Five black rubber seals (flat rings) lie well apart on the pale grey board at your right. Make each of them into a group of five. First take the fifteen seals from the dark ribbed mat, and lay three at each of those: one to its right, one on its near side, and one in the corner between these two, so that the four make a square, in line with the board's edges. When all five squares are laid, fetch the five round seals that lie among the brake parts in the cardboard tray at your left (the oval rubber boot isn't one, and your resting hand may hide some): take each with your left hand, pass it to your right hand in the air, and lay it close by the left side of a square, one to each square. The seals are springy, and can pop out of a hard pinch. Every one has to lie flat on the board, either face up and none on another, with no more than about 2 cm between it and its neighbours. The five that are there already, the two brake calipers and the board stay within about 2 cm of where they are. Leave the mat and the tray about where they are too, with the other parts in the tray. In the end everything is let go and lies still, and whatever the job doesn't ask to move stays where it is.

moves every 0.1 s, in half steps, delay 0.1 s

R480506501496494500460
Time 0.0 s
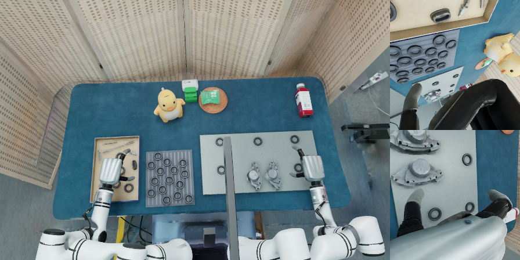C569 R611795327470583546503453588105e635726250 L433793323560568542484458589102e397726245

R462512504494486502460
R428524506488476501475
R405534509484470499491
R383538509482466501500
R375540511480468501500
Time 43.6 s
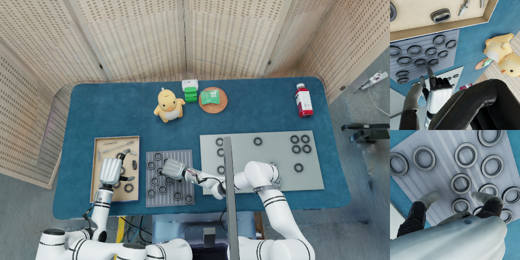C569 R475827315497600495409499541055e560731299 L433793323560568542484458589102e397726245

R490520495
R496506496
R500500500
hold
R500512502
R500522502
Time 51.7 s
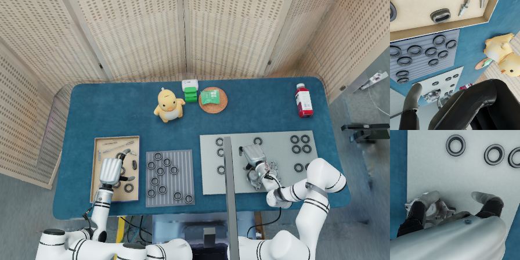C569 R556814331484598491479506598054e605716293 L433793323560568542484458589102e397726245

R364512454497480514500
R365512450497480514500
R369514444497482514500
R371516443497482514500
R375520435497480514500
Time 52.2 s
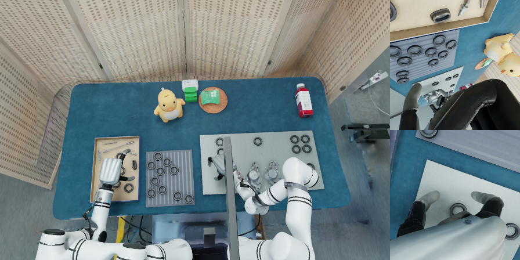C569 R519818317473595484460504592054e589731298 L433793323560568542484458589102e397726245

R378522431497480512500
R384524429497482512500
R388526428497482512500
R411530437497486510500
R427532446498488508500
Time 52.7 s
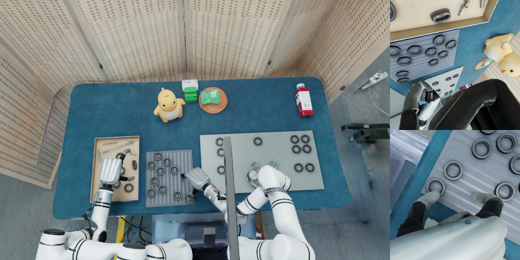C569 R493824302467592479447501585054e574744295 L433793323560568542484458589102e397726245

R456530467498492506500
R473526478498494504500
R492516494
R498506494
hold
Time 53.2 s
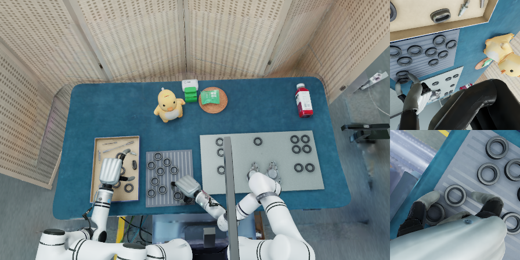C569 R484829296465591476442500582054e568750291 L433793323560568542484458589102e397726245

hold
R500514500
R500526498
R502524496
R500518496
R500510500500500500490
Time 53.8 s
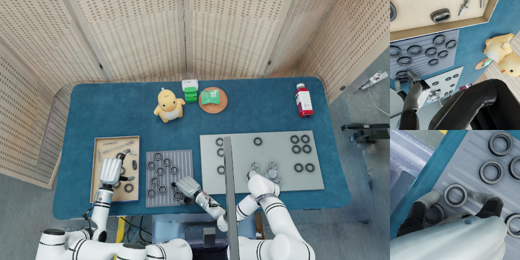C569 R484833296465591476443500582054e567752290 L433793323560568542484458589102e397726245

R500508498500500500490
R500504498500500500490
R500504498500500500493
R500504498500500500493
hold
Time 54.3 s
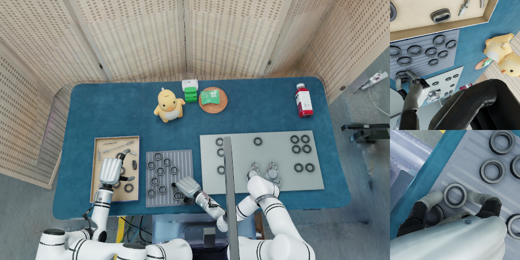C569 R484834296465591476443500582040e567753289 L433793323560568542484458589102e397726245

R502494498
R502486500
R500458504
R500436504
R498454504
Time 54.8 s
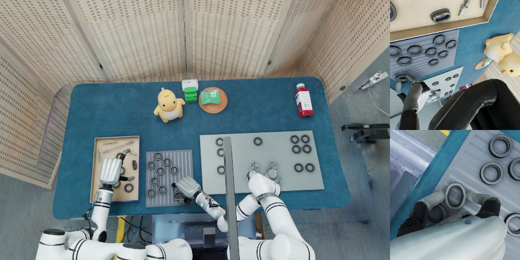C569 R484827295466591476442500582037e568751291 L433793323560568542484458589102e397726245

R500486504
hold
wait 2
R513490515500504500500
R526478528500510500500
R555472553502520500500
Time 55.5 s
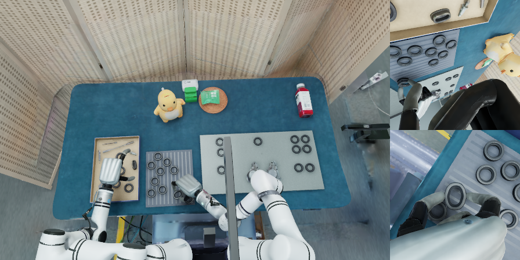C569 R487823298465591477445500584037e572747293 L433793323560568542484458589102e397726245

R576472568500526500500
R600476582500532498500
R610478582500534498500
R618482577500534500500
R622482571500536500500
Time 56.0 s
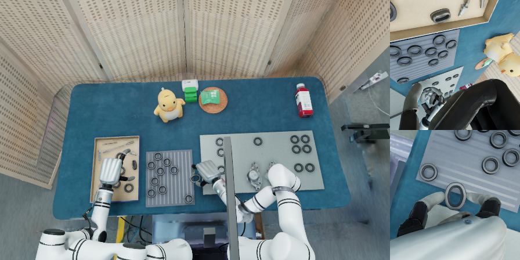C569 R511817317459590487469500595037e586740295 L433793323560568542484458589102e397726245

R627484561500536498500
R629486553500536500500
R634490544500536500500
R636492538500536498500
R637492528500536498500
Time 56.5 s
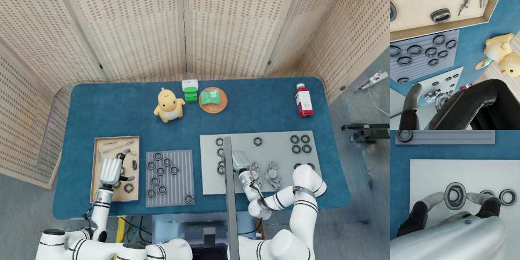C569 R540814329457590499498500600037e603734291 L433793323560568542484458589102e397726245

R639494520500536498500
R642498508500534498500
R642498502500534500500
R641502490500534500500
R639506482500534498500
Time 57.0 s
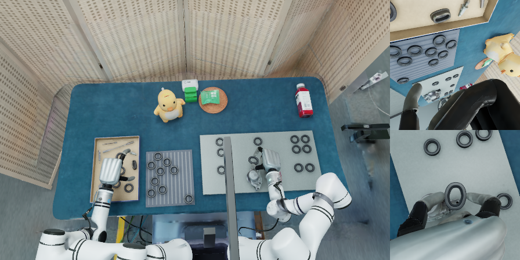C569 R579812332459590514532500595037e619728280 L433793323560568542484458589102e397726245

R640510474500534498500
R638512470500534498500
R635520460498532498500
R631524453498532498500
R621536449498530498500
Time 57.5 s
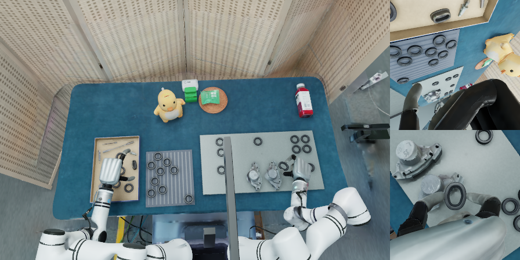C569 R613816323465590525559500581037e628727268 L433793323560568542484458589102e397726245

R609546448500528498500
R575560456500518500500e506542456
R546566469498512500500
R519554485
R504538496
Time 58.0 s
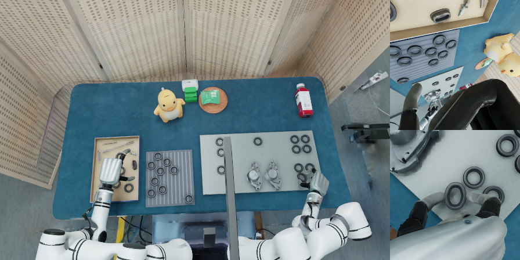C569 R632829315471591530571500570037e630734259 L433793323560568542484458589102e397726245

R498522500500500500528
R496512498500500502528
R498506498500500502512
hold
hold
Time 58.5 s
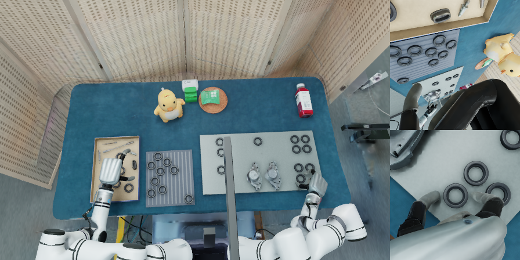C569 R631832315470591530571500570054e629736259 L433793323560568542484458589102e397726245

hold
R498490500
R500478500
R494454504500496496500
R484438507502492496500
R443430517504478492500
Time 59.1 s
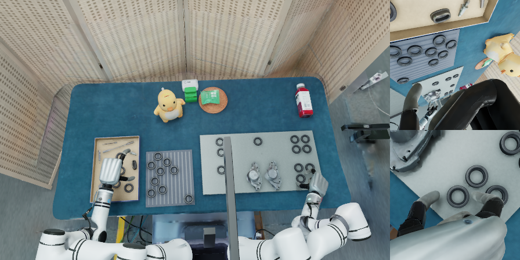C569 R629825315470591529569500572054e630733260 L433793323560568542484458589102e397726245

R409430523505464486500
R378444529507454484500
R370458529507452482500
R358474526505450484500
R356480526505450484500
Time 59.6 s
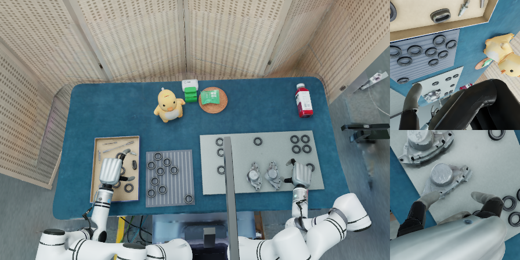C569 R603813320474594522539489591054e628730267 L433793323560568542484458589102e397726245

R356488524507448484500
R357492522507448484500
R357498518505448482500
R353502516505446482500
R353506512505446482500
